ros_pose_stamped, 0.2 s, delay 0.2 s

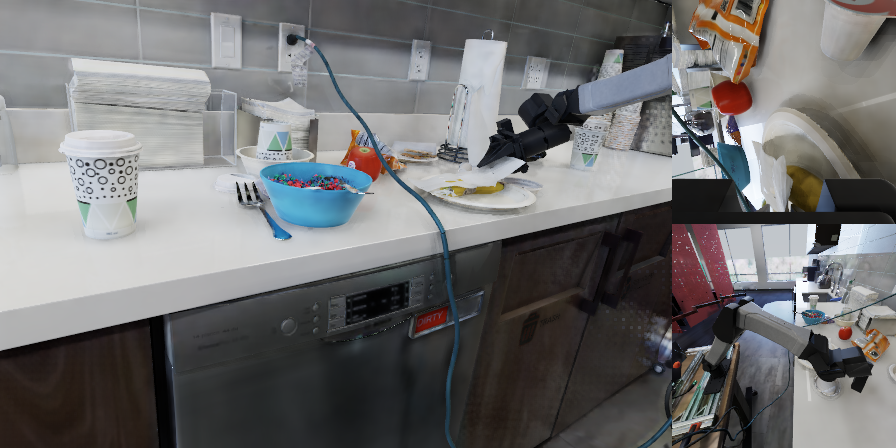R 511 -67 53, 61 65 -46, -32 -33 -89, 17. Camera 133 801 234, 63 -70 -35, -72 -69 8
pose: {position: {x: 0.5108, y: -0.0671, z: 0.0531}, orientation: {x: -0.792, y: 0.320, z: -0.189, w: 0.485}}
gripper: {position: 0.0172}

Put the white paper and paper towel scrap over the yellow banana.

pose: {position: {x: 0.4949, y: -0.0777, z: 0.0586}, orientation: {x: -0.788, y: 0.316, z: -0.183, w: 0.496}}
gripper: {position: 0.0183}
